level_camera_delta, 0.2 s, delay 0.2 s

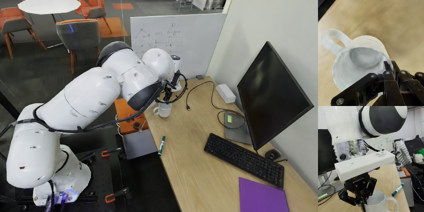R 117 781 758, 0 100 0, 41 0 91, 7. Camera 892, 6 74 68, 100 -8 0

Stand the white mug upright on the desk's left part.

R507515506500500500493
